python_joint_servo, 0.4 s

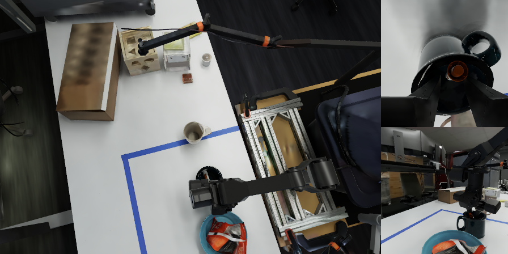R joints -5 98 66 -52 12 -82, 318 -64 98, 9 -22 -97, 97 -21 14, 28. Camera 403 -43 1078, -7 -25 -96, -96 27 0
arm.servo_j([-0.082, 1.711, 1.149, -0.899, 0.212, -1.434])
arm.gripper.move(0.028)

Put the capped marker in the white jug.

arm.servo_j([-0.095, 1.743, 1.109, -0.825, 0.213, -1.448])
